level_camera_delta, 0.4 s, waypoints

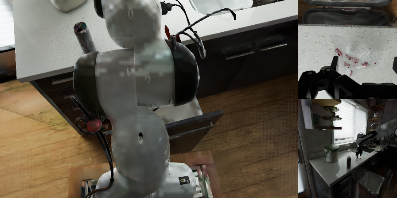R -42 761 663, 2 100 -2, -96 1 -28, 84. Camera 855, 0 91 41, 100 0 0

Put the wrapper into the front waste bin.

R488503521501502502500
